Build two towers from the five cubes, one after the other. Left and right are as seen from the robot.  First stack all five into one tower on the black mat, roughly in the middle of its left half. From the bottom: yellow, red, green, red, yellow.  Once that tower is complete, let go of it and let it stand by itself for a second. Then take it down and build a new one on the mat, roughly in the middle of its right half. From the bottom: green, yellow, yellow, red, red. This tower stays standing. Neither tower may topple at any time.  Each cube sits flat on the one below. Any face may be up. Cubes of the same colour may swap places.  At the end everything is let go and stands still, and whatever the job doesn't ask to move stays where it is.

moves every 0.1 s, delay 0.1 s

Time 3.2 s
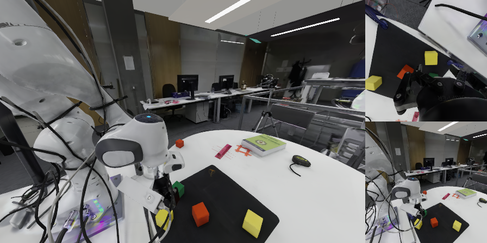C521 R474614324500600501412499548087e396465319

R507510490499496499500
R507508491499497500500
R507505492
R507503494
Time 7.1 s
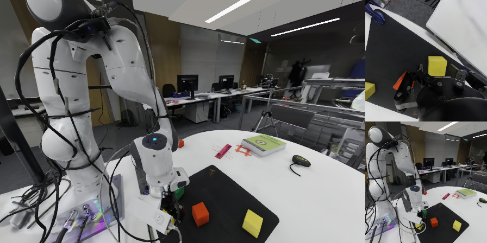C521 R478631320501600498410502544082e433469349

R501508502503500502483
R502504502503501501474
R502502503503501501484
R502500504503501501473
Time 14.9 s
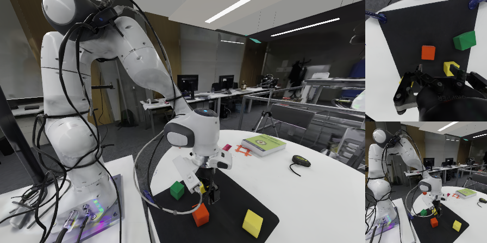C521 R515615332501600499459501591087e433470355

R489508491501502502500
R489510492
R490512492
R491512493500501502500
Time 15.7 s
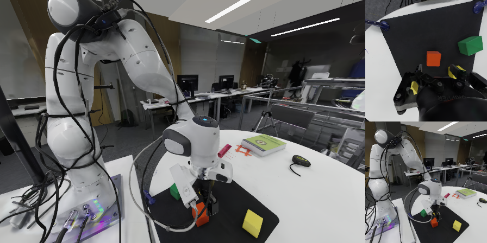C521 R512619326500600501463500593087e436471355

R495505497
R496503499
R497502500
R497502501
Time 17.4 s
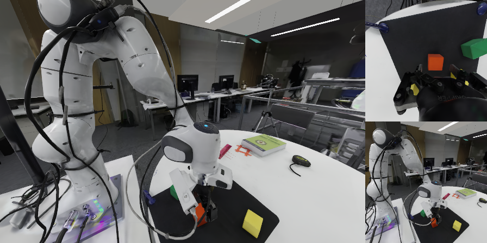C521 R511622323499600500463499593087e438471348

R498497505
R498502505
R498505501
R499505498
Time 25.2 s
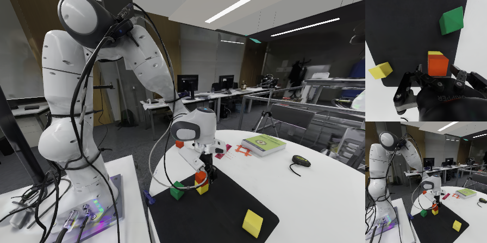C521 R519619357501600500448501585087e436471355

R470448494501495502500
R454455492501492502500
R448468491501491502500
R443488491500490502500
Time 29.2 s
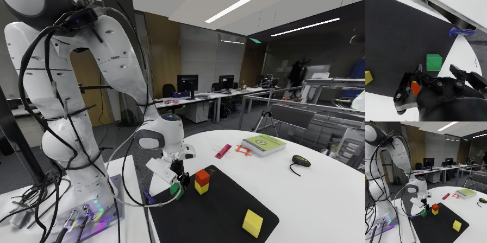C521 R486624351500600502424499565087e423465346

R505519500
R506519499
R506520498498499501492
R506521498499499501492
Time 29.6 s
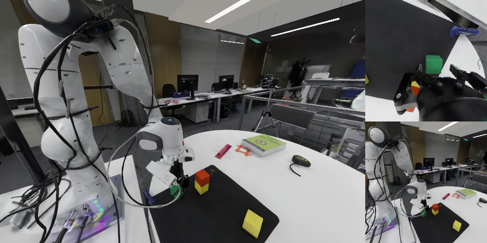C521 R485628352500600501424500564086e428467350

R506518499499499501480
R506514500499499501487
R506509501499499501478
R506505502500500501488
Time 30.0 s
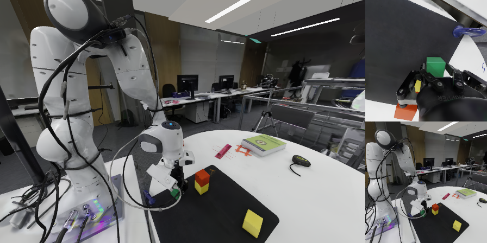C521 R485632351500600500423500564066e432469353

R505503502500500500473
R505502502500500500483
R503502501500500501460
R503501501500500501460
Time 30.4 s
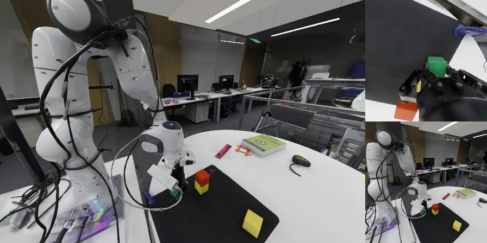C521 R486632351500600500423500564051e433469354

R503489501500500501460
R503477501500500501460
R503456503
R501437508502503501490
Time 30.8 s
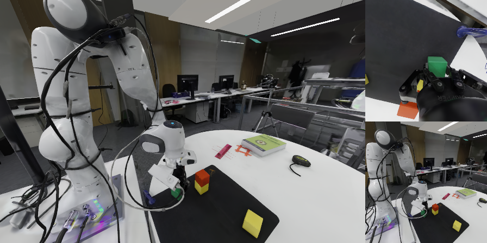C521 R488630349501600498422502562051e430468352

R503424511503506501490e417478421
R506415511504508501490e414485423
R522420511504513500490
R537431510502517500490
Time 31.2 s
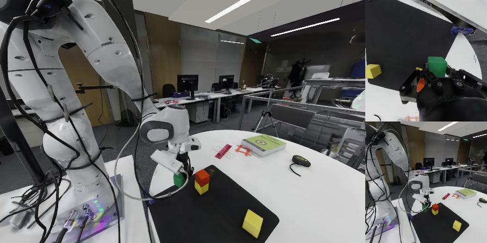C521 R492612352500600500424500565051e415463338

R544457506499519501490
R544479504497518502490
R538496505497516504490
R533504505496514505490
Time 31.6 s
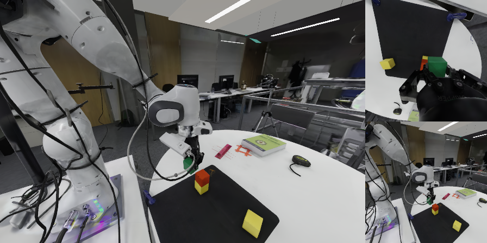C521 R505597355504600504436499576051e409463333

R524506503496510505490
R519509501496508504490
R514511501496507504490
R511511501497507503490
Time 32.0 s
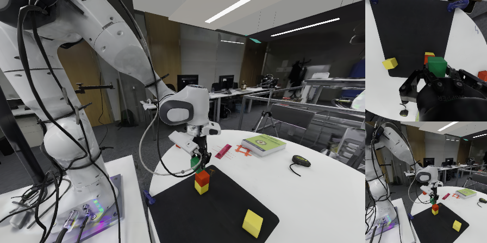C521 R512598356502600503442499581051e417463339

R511510501497506503490
R510509501498506502490
R511508501498505502490
R511508501498505501490
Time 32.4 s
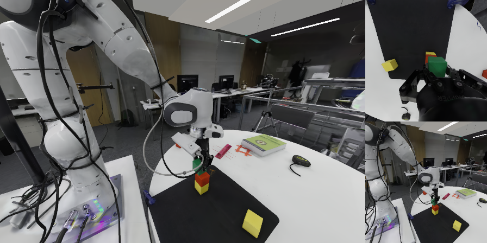C521 R514601357501600502445499584051e421464343

R511508502498504501490
R509507502498503501490
R507505502
R506503501
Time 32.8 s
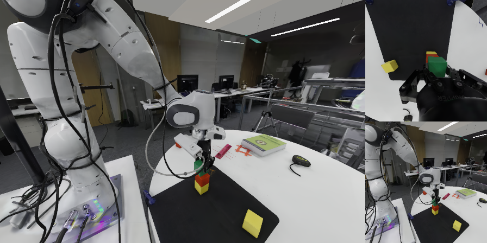C521 R516603357500600502448499585051e423465346

R505501501
R504501501
R503501502
R502501502
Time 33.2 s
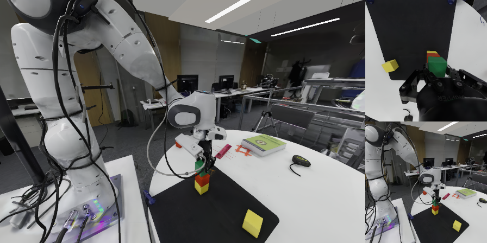C521 R517603357500600501448499585051e425466347

hold
hold
hold
R498499499
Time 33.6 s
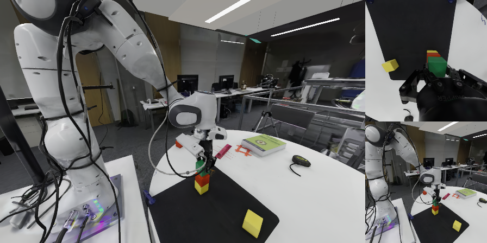C521 R517604357500600500449500586051e425466348

R498499499
R498499499
R498499499
R498499499
R498499499
R499502499
R500506498
R501508498
R501510498
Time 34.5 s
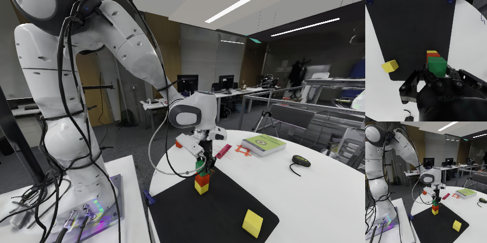C521 R517604357499600500449499586051e426466348

R502509498500498499518
R503508498500498499518
R504505499500497498537
R504503499500497498531
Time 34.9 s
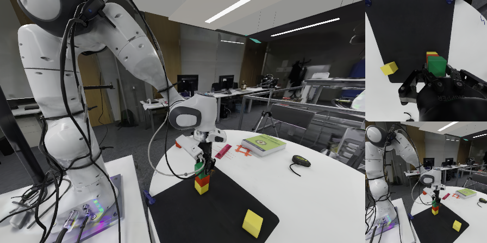C521 R516606357498600500450499587061e427466349

R505491500500497498522
R504479501500497498512
R501460507500497498500
R495444513500497499500
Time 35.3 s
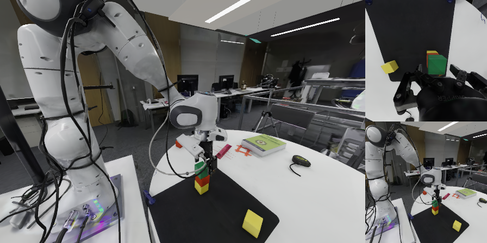C521 R518604357499600500450499586087e425466348

R489445524500496499500
R485453533501496499500
R482465536500496499500
R481481539499495499500
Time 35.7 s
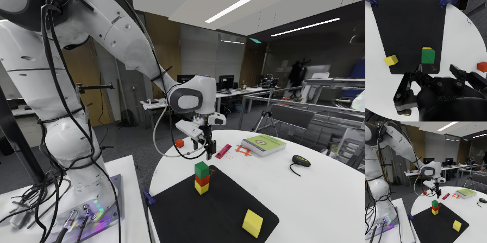C521 R516589365499600501447498585087e417463342

R481493540498495499500
R481501541498495499500
R481508540498495499500
R482513539498495499500
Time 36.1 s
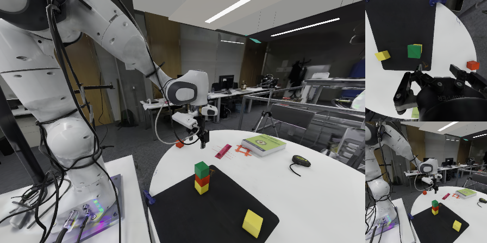C521 R511586379499600502444498583087e414463341

R483516539498496499500
R490515527499497499500
R492517529500497498500
R493518533500497498500
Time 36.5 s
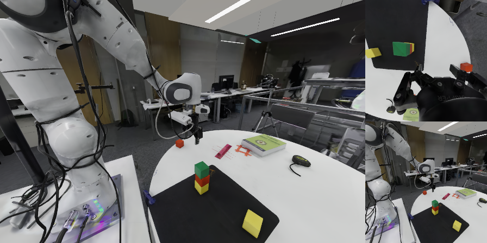C521 R506588390498600500440499580087e415463344

R491519540501497498500
R494516532
R494517533501498498500
R495517535501498498500
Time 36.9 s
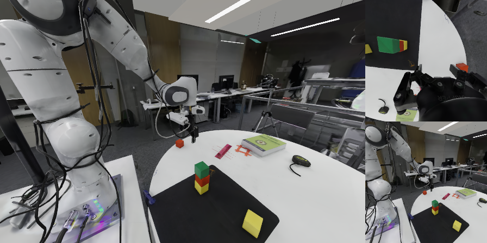C521 R502592399498600500438499578087e416464348

R494518542501497498500
R497515533500498498500
R497516535500497498500
R497517537500497498500
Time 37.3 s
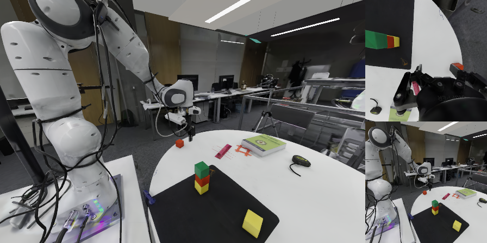C521 R498596409498600500436499577087e418465353

R494518543501497498500
R497515534501498498500
R497517535501498498500
R497518537501498498500
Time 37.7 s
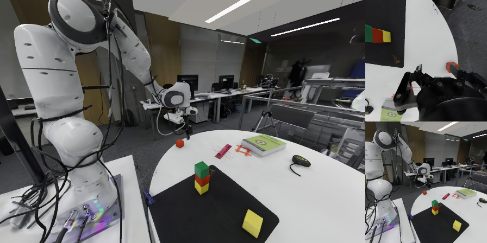C521 R495599420498600499434499575087e420466359

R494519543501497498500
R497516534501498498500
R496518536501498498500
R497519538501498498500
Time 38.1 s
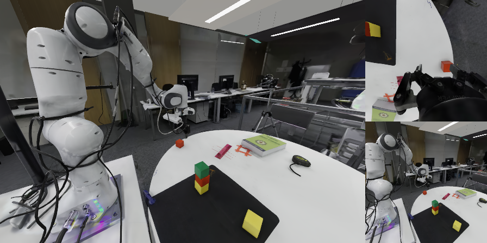C521 R492603430498600499431499573087e422469366

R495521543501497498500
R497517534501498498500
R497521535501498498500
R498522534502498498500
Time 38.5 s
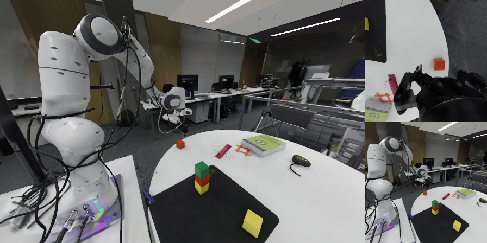C521 R489607439498600499430500571087e423472372

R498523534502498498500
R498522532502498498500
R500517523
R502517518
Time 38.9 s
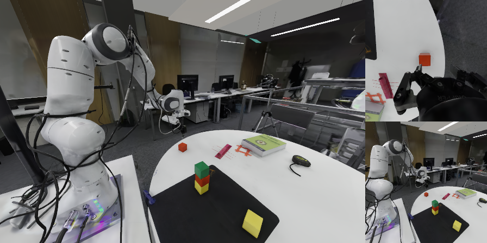C521 R486612448498600499428499569087e425475378

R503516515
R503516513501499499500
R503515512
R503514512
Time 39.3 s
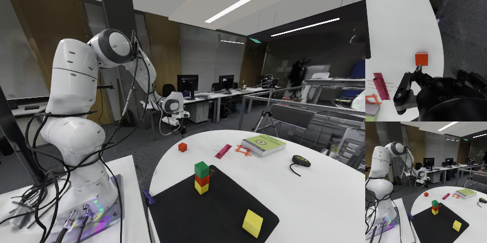C521 R486615451498600499427500569087e426477381

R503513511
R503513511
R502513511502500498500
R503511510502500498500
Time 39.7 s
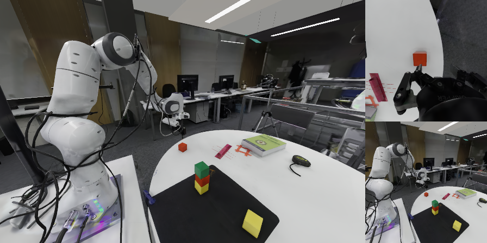C521 R485618452498600498427500568087e427479383

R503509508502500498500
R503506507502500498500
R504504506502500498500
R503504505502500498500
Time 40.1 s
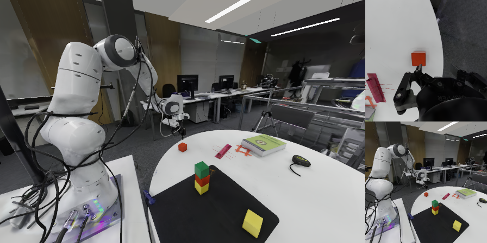C521 R485619453498600498427500568087e427480385

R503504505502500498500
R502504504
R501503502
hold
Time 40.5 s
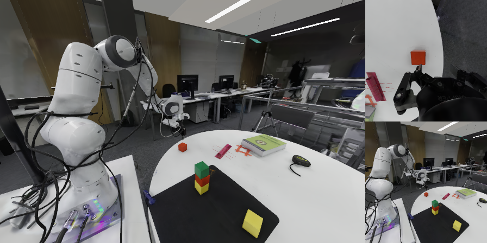C521 R486620454499600499427500568087e427480385

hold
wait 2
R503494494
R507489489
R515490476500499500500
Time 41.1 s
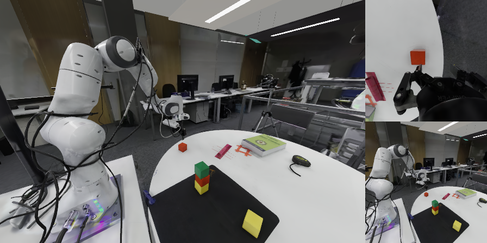C521 R486620455500600500427500568087e427481385

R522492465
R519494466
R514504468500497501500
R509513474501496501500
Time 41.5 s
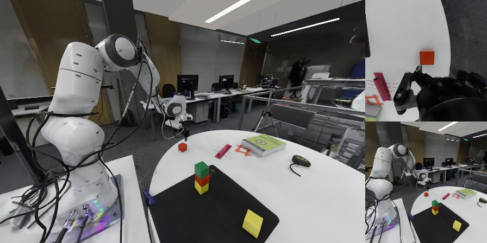C521 R492620448500600499428501569087e429480384

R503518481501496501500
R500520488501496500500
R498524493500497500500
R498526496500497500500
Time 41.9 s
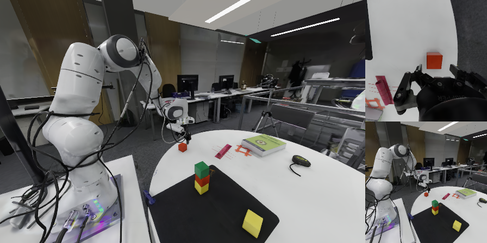C521 R494625443500600500427500569087e431481384

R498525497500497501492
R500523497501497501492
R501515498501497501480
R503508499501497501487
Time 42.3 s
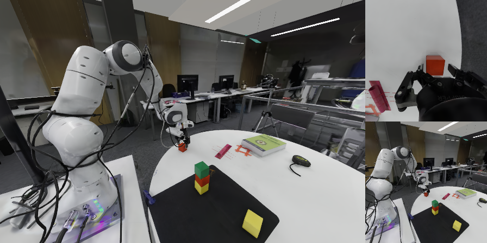C521 R493632443500600499427500569078e433484387

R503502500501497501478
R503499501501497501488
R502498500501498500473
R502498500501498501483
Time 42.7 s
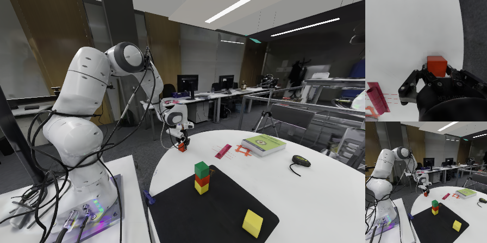C521 R493633443500600500427500568055e434485387

R501498499500498501460
R501498499500498501460
R502487494500498501460
R503475489500499501460
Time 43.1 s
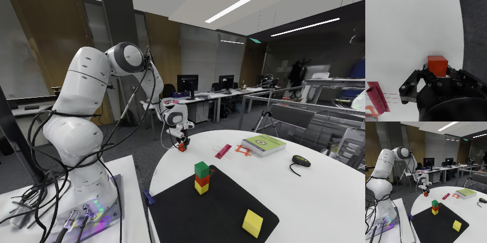C521 R494633443500600500427500568051e434485387

R507461473500501501490
R509449457500502501490
R509443439499503501490
R507443428499503502490
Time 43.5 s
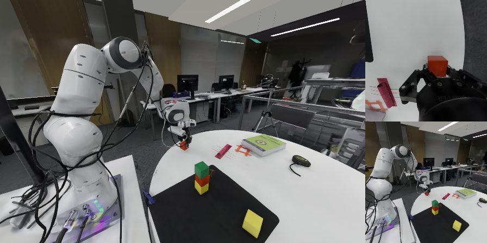C521 R498626439501600502429500570051e433481383

R500457442498501502490
R496465448498501502490
R495471453498500502490
R497472451497500502490
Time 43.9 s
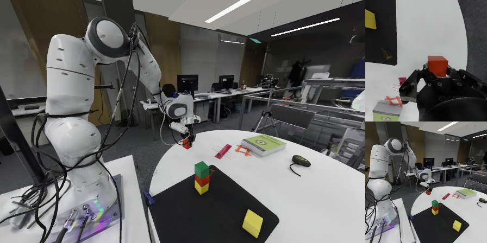C521 R503614424501600502433499574051e429473371

R497477458497500502490
R498475456
R498474455498500501490
R500472450498501501490
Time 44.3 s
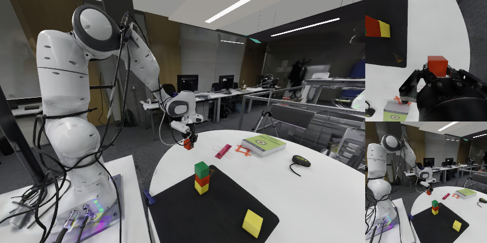C521 R505609414501600502435499576051e427470365

R497476458
R497475457498500502490
R497474456498500502490
R499473451498501502490
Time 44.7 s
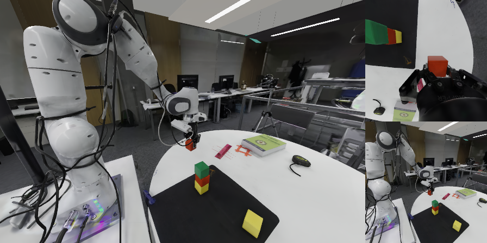C521 R508603404501600502438500578051e424467358

R497477459
R497477458499500502490
R497476457499500502490
R498474452498501502490
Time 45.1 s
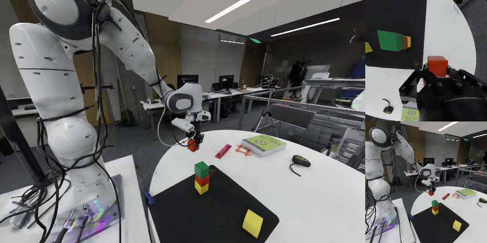C521 R511598393501600502441499581051e421465352

R496478460
R496478459498500501490
R497478457498500501490
R498477452498501502490
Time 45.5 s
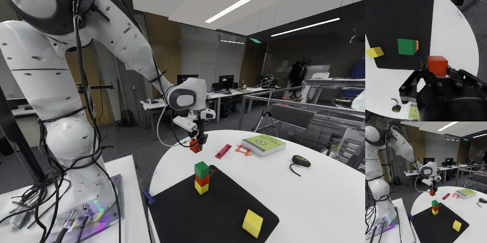C521 R514592383501600502444499583051e418464346

R496481460
R498484458499500502490
R499487458498500502490
R499489457498500502490
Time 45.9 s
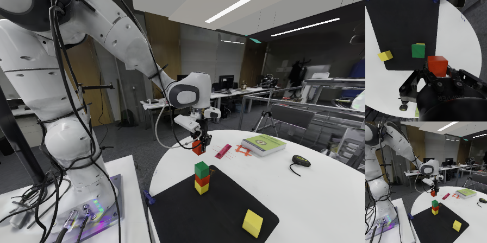C521 R516587372501600502447499585051e416463342

R499490459498500502490
R497491470
R495498477
R495503482498498502490
